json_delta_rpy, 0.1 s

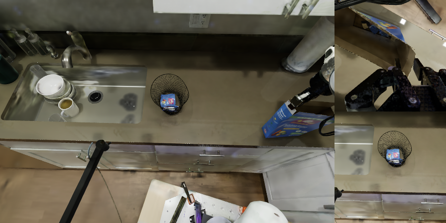R 490 -120 250, 0 4 -100, -66 75 3, 29. Camera 41 236 813, 45 14 -88, 29 -96 0

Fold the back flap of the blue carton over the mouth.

{"arm": {"position": {"x": 2.3, "y": -6.0, "z": 6.2}, "rotation": {"roll": 0.0, "pitch": 0.0, "yaw": -3.9}, "grip": 0.36}}
